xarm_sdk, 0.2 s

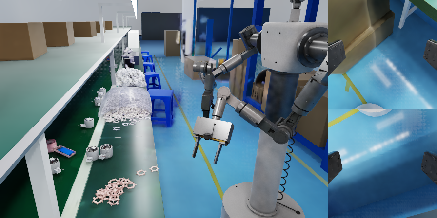R 381 -124 101, 1 0 -100, 44 90 1, 94. L 520 296 101, 39 47 -79, 73 -69 -4, 94. Base. Camera 828 1181 663, -13 -93 -34, -99 14 0
right.set_servo_cartesian([380.8, -123.7, 101.0, 179.7, 0.5, 153.9])
right.set_gripper_position(849)
left.set_servo_cartesian([520.1, 296.1, 100.8, -176.8, -37.6, 44.7])
left.set_gripper_position(848)
base.move(0.0, 0.0, 0.0)

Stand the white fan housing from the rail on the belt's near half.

left.set_servo_cartesian([522.2, 282.8, 105.3, -179.8, -39.9, 47.7])
